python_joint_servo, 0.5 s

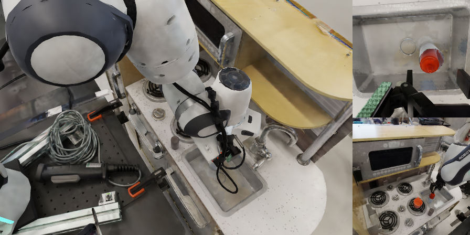R joints -11 50 0 -113 -6 164 -5, 573 -106 76, 1 -2 -100, 0 100 -2, 64. Camera 266 -373 883, 26 46 -85, 87 -50 0
arm.servo_j([-0.190, 0.872, 0.000, -1.965, -0.107, 2.865, -0.083])
arm.gripper.move(0.064)

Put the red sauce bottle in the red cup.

arm.servo_j([-0.202, 0.908, 0.017, -1.922, -0.105, 2.848, -0.097])
